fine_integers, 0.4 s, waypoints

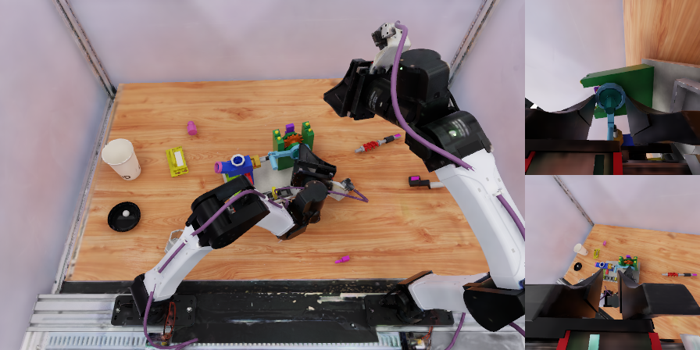R 323 -115 415, 79 53 -30, 42 -83 -37, 27. L 399 -69 95, 99 -14 -8, -5 17 -98, 58. Camera -179 3 955, 51 4 -86, 1 -100 -4
32340,-11483,41502,-21459,-2154,-14008,2679,39882,-6892,9491,-10550,14401,-11587,5794

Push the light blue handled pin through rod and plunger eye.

33265,-8024,38859,-22781,-1662,-13169,2620,39841,-6396,9129,-10685,14329,-11221,1676
